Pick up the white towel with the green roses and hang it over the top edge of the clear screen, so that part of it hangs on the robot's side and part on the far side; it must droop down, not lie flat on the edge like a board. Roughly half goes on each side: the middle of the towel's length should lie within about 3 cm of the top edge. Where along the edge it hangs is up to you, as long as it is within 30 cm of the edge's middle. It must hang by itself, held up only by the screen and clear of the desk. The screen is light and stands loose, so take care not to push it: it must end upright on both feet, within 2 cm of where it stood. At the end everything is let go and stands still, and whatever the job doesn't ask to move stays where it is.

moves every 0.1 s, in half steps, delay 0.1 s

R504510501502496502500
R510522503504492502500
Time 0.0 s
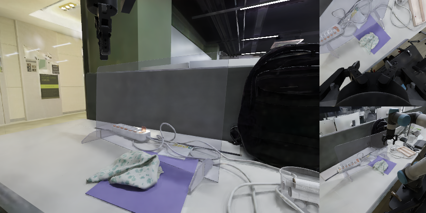C508 R463483356501600502537501407085

R514532504505488505500
R515542506505484507500
R517546506505484507500
R517550506505482507500
R516546504505484507500
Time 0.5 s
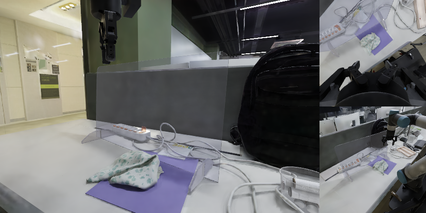C508 R465487357499600504543504410085

R516546504505484507500
R516546504505484507500
R516548504505484509500
R516550504507482509500
R516552504507482509500
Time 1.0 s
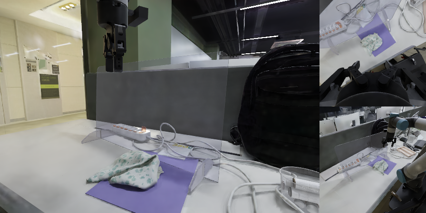C508 R468493358495600507550508414085

R516552504507482509500
R514546504505484507500
R514546504505484507500
R516546504505484507500
R516548504505484507500
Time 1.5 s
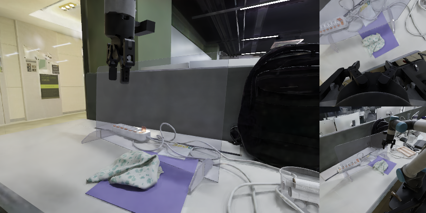C508 R471499359491599510557513419085

R516550504507484509500
R516552504507482509500
R516552504507482509500
R514546504505484507500
R514546504505484507500
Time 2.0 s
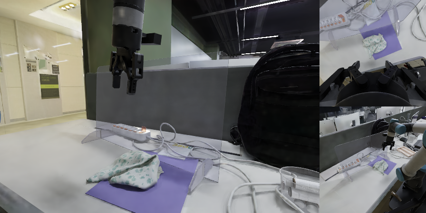C508 R474506360487598512564518425085

R514546504505484507500
R514548504505484507500
R516550504507484509500
R516550504507482509500
R516550504507482509500
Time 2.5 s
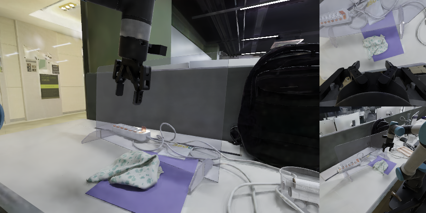C508 R477512361483598514569522431085

R514546504505484507500
R514546504505484507500
R514546504505484507500
R514548504505484507500
R514550504507484509500
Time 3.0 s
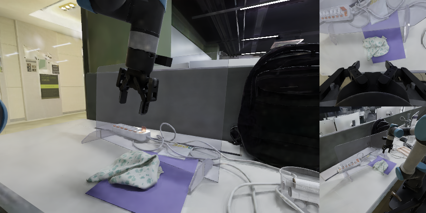C508 R479518362478596515574526438085

R514550504507482509500
R514550504507482509500
R512546504505484507500
R512546504505484507500
R512546504505484507500
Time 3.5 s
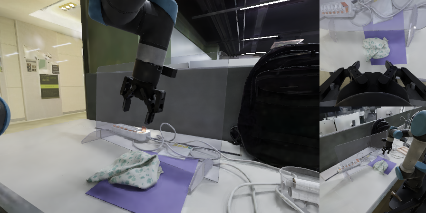C508 R482524362474595516578531445085

R514546504507484509500
R514548504507484509500
R514548504507484509500
R516546504507484507500
R516542504505484507500
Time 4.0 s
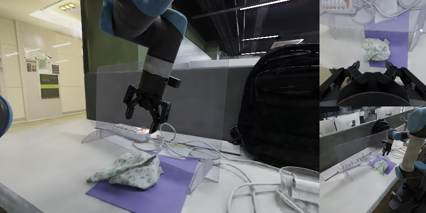C508 R484531363469593517581536454085

R512532504505488505500
R510528503503490504500
R510526503503490504500
R510526503503490504500
R510524501503490504500
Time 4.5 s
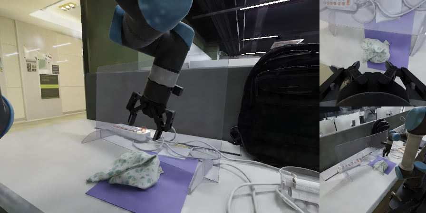C508 R486536364465592517583539460085

R510524501503490504500
R510522501504492502500
R508520503504492502500
R508518503504494502500
R506516503504494502500
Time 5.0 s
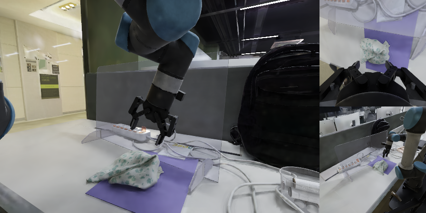C508 R488539364463591517584541465085

R506514501502494502500
R504514501
R504512501502496502500
R504512501
R504510501
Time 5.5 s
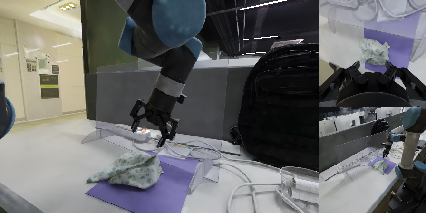C508 R489542364462591517585542468085

R504510501502496502500
R504510501
R502510500
R502510500
R502508500502496502500
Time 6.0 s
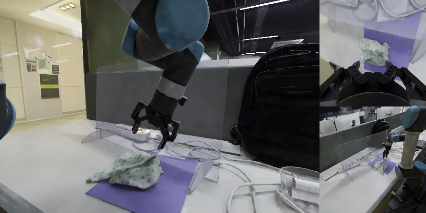C508 R489543365461590517585543469085

R502508500
R504508501
R502508500
R502508500502496502500
R502508500
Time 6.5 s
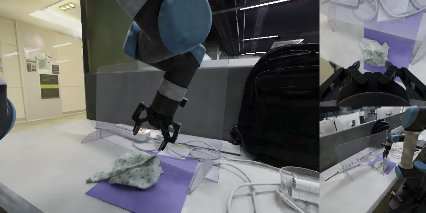C508 R490544365460590517585543471085

R502506500
hold
hold
hold
hold
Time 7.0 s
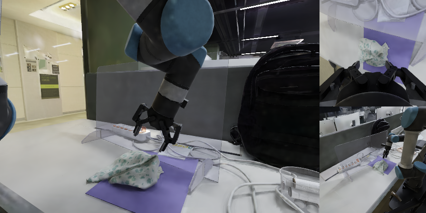C508 R490545365459590517586544472085

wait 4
R500512500
R500524500
R502534500502502500500
R502542500
R502548500
R502550500
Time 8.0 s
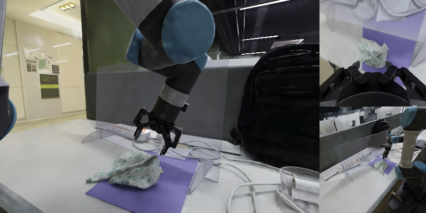C508 R491547365459590517585544472085

R500548500502502500500
R500544500
R498540500
R496538499
R496536499
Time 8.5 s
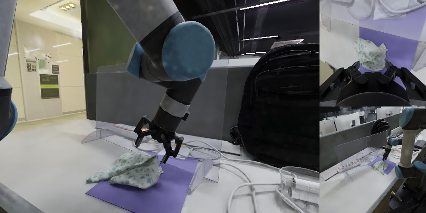C508 R491554365459589519585544472085

R494532499
R494530499
R494528499
R494526499
R494524499
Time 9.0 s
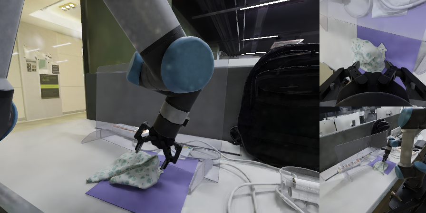C508 R491559365460589519585544472085

R494522499
R494518499
R494516499
R494516499
R496514499
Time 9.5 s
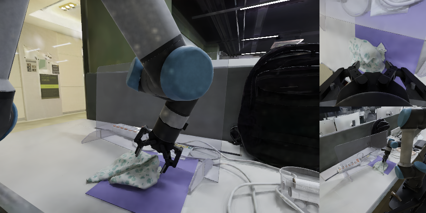C508 R491562365460589519585544472085

R496514499
R496512499
R494512499
R494510499
R494510499
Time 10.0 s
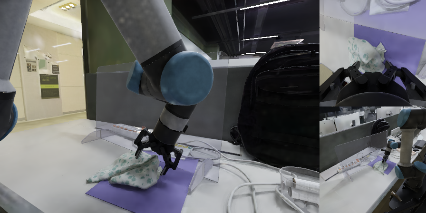C508 R491564365460589519585544472085

R494510499
R494510499
R494508499
R494506499
R494504499
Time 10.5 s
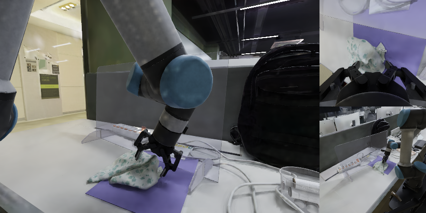C508 R491565365460589519585544472085

R496502499
R496502499500500500485
R496500499500500500485
R498498500500500500472
R498496500500500500472
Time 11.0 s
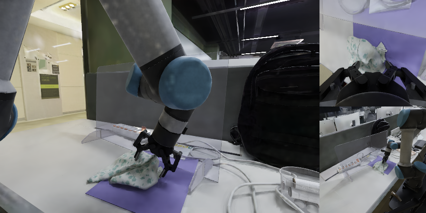C508 R490565365459589519585545472079

R500494500500500500476
R502492500500500500480
R502492500500500500490
R502492500500500498493
R504494501
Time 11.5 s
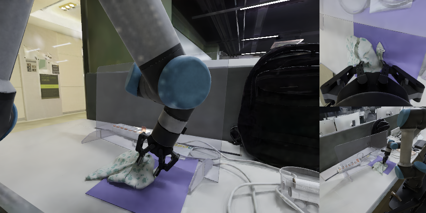C508 R490565365459589519585545472051

R504494501
R504496501
R502496500
hold
hold
hold
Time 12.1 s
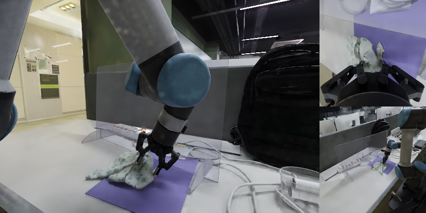C508 R490564365460590519585544472050

hold
hold
hold
R500502500500500502533
R500502500500500502533
R500500500500500502533
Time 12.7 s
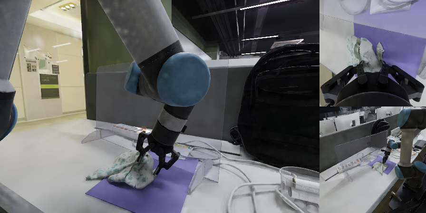C508 R490564365460590519585544472050

R502500500500500500533
R503500506504502501521
R504502513508504499507
R506502517512506500500
R506502519514508500500
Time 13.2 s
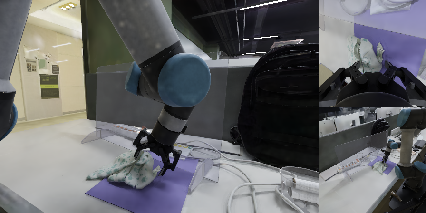C508 R490564366460589520585545472083

R504504519514508500500
R504504519514506502500
R502504514512506502500
R500502512510504501500
R500502512510504501500
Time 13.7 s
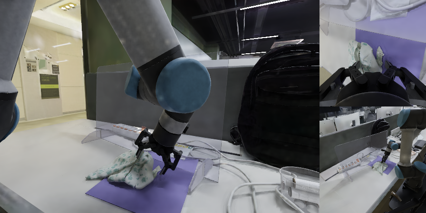C508 R491564368460588528584547472083

R501502510508504501500
R501502510508504501500
R501502510508504499500
R499502508508504499500
R499504508508504499500
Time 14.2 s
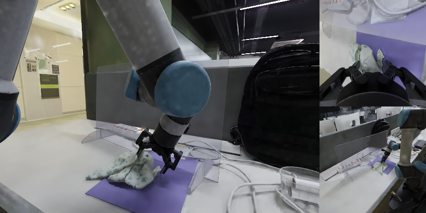C508 R492564370461586532583548472083

R499504508506504501500
R499504508506504501500
R501502508506502501500
R501502508506504501500
R501502508506504501500
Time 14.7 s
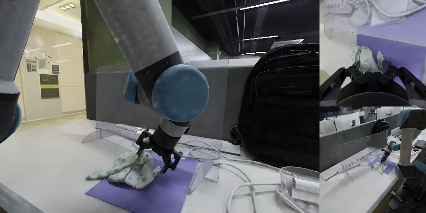C508 R492565372462585536583549472083

R499502508506504501500
R499502506506502501500
R499502504
hold
hold
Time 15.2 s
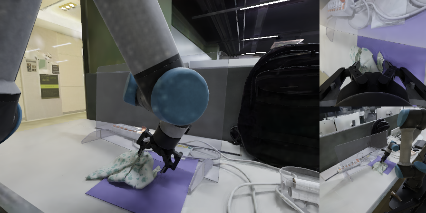C508 R492565373462584539582550473083

hold
hold
hold
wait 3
R500498500500500500460
R500498500500500500460
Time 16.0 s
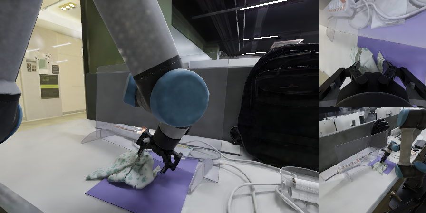C508 R492565373462584539582550473083

R500498500500500500460
hold
R500498500500500500460
R500498500500500500460
R498494498500500500460
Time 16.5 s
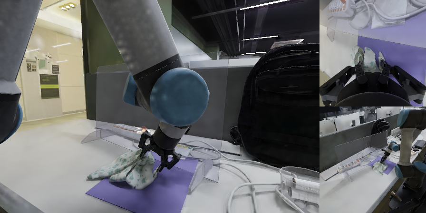C508 R492565373462584539582550473057

R498496498500500500460
R496496498500500500460
R496498498500500500460
R496500498500500500460
R496500498500500500460
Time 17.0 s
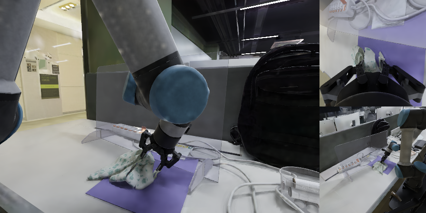C508 R492564372462584540582550473053

R496502499500500500460
R496502499
R496502499
R496502499
R496502498
R496502498
R496502498
R496502499
R496502499
R496502499
R496502499
R496502499
R496502499
R490474499
R484444500496500499490
R477412505497496496490
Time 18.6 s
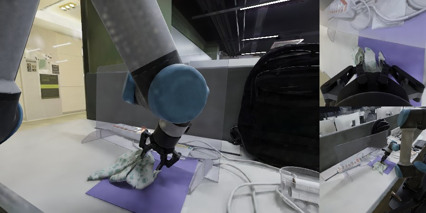C508 R492563372463584540583550473051

R471388508495492491460
R466364514494478483460
R463346517495466473464
R461332523494458467464
R460322525495452461464
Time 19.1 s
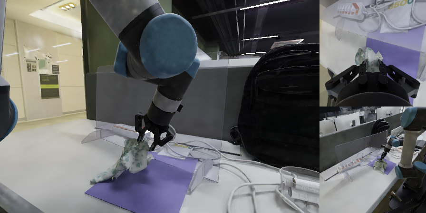C508 R488546374465587535587544478036

R469360520496462469490
R471358522496458469490
R472356527498456469490
R476346531502450472490
R479336538503444474490
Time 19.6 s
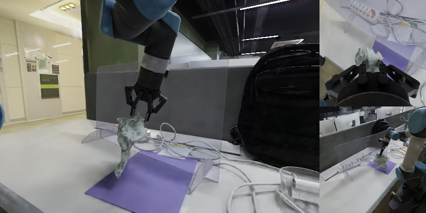C508 R483524377473593526596529498035

R483332540507438477490
R486332543507436479490
R488332543509434481490
R490334545509434481490
R492334545508434483490
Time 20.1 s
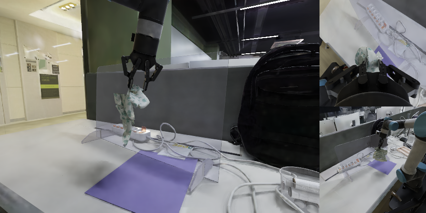C508 R480500383476595521594517529035

R492334545508434483490
R492334545508434483490
R492336545508434483490
R492336545508434483490
R492338545508434483490
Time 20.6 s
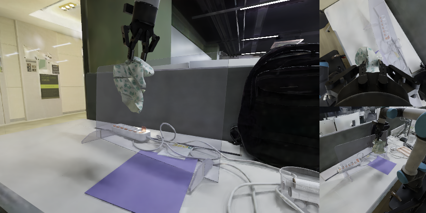C508 R479476390478596517580508560035

R493376535508448487490
R495414524505464491490
R496450514503480494490
R499474508501490496490
R499486504
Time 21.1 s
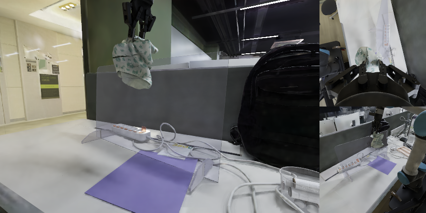C508 R478459394480597515564501577035

R500492502
R500496502
hold
hold
hold
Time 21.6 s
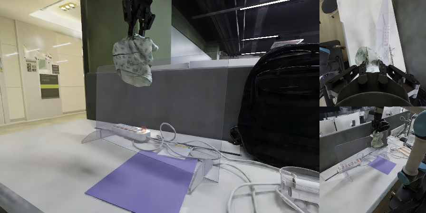C508 R478458395480597515562501578035

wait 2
R509498509
R516494516
R523490525
R526488532502500502490
R528486534
R522486531
R524486531
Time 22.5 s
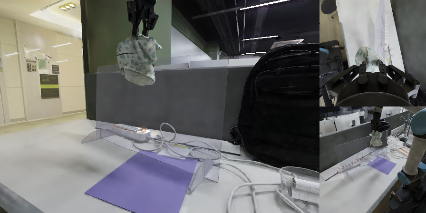C508 R481457398480597515562501578035

R524486531
R526486534
R528486536
R527486538
R522488531
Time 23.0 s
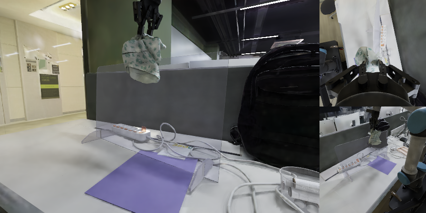C508 R485454403480597515562501578035

R522490531
R524492533
R526492536499500504490
R527492538
R528492536
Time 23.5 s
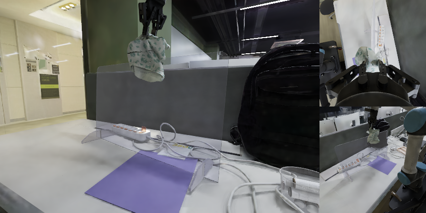C508 R489453408479597515562501578035

R528496536495500505490
R528500536493500507490
R526502536491500509490
R524504533489500509490
R520504529491500507490
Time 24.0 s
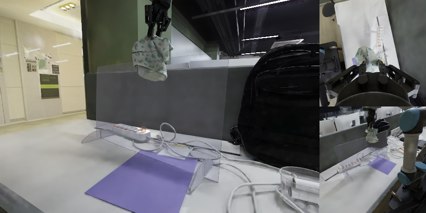C508 R493453414477596513562505578035

R519506527491500507490
R517508522491500507490
R516510520491500507490
R516510520491500507490
R514510518491500507490
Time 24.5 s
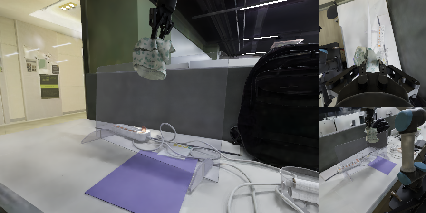C508 R496454418473596508562511578035

R512510516493500505490
R510510513493498505490
R510510513493498505490
R509508511495500505490
R507508509496500503490
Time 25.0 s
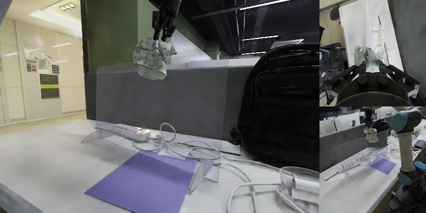C508 R498455420470595505561515578035

R507508509
R505508509496500503490
R505506507
R505506507
R503506504496500503490
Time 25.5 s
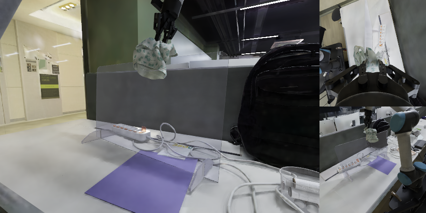C508 R499456421469595503561518577035

R503506504
R503506504
R503504504
R503504504498500502490
R503504506498500504490
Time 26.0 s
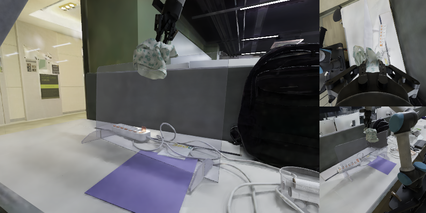C508 R500457422467595501561520577035

R503504506
R503506506496500503490
R503506504
R503504504
R502502502
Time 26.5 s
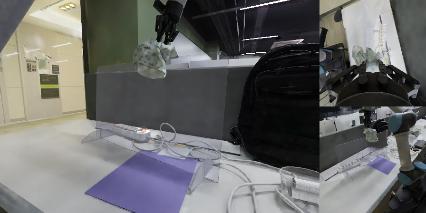C508 R500458423466594500561522577035

hold
hold
hold
hold
hold
